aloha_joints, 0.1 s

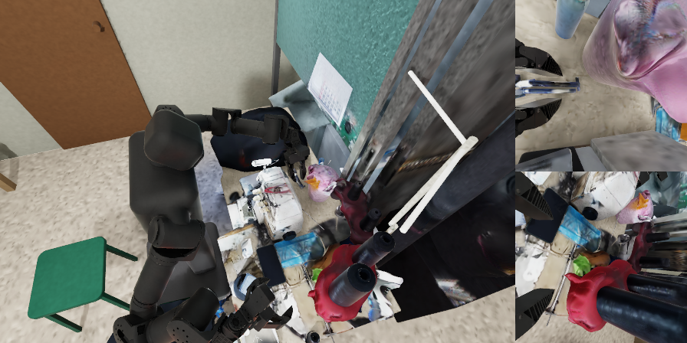R joints 36 -26 -78 -152 -27 70 71, 261 -440 193, 74 31 -59, 39 -92 1, 94. L joints -57 28 -53 -86 -1 46 -71, 541 48 23, 5 -54 -84, -100 -9 0, 34. Camera 143 -580 1079, 17 56 -81, 96 -29 0
[-0.987, 0.482, -0.924, -1.496, -0.013, 0.810, -1.247, 0.36, 0.637, -0.457, -1.368, -2.649, -0.472, 1.221, 1.237, 1.00]

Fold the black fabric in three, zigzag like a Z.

[-1.015, 0.517, -0.910, -1.541, -0.005, 0.841, -1.293, 0.43, 0.637, -0.457, -1.368, -2.649, -0.472, 1.221, 1.237, 1.00]
